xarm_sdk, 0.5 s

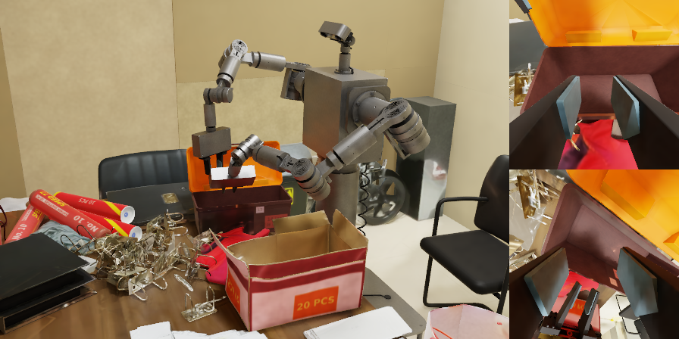R 435 -168 238, -3 5 -100, -90 -43 1, 49. L 409 -74 194, -10 -73 -67, -99 14 0, 31. Camera 942 1680 934, -32 -88 -34, -94 34 0
right.set_servo_cartesian([435.0, -167.5, 237.6, 179.6, 3.6, -64.6])
right.set_gripper_position(507)
left.set_servo_cartesian([408.6, -74.3, 194.1, -179.9, -47.7, -97.8])
left.set_gripper_position(319)

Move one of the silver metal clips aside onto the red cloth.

right.set_servo_cartesian([441.2, -166.7, 224.4, 179.6, 2.5, -67.2])
right.set_gripper_position(474)
left.set_servo_cartesian([408.6, -74.3, 194.0, -179.9, -47.7, -97.9])
left.set_gripper_position(309)
